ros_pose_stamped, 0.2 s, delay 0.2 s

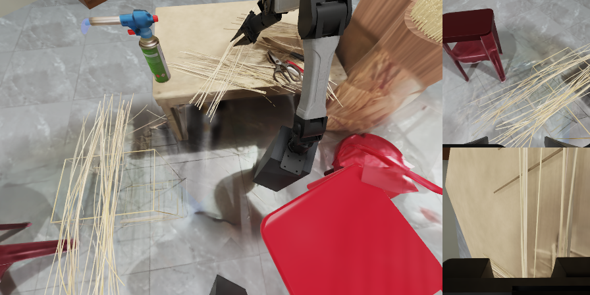R 379 -642 49, 72 -2 -70, -70 2 -72, 20. L 339 299 241, 76 -1 -65, -3 -100 -1, 74. Camera 141 29 608, 15 -35 -93, -91 -41 0
right_pose: {position: {x: 0.3792, y: -0.6417, z: 0.0491}, orientation: {x: -0.640, y: 0.662, z: -0.280, w: 0.271}}
right_gripper: {position: 0.0197}
left_pose: {position: {x: 0.3385, y: 0.2986, z: 0.2405}, orientation: {x: 0.909, y: -0.013, z: 0.416, w: 0.001}}
left_gripper: {position: 0.0736}

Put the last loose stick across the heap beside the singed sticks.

right_pose: {position: {x: 0.3240, y: -0.6377, z: 0.1129}, orientation: {x: -0.645, y: 0.666, z: -0.256, w: 0.273}}
right_gripper: {position: 0.0465}
left_pose: {position: {x: 0.3385, y: 0.2986, z: 0.2402}, orientation: {x: 0.910, y: -0.013, z: 0.415, w: 0.001}}
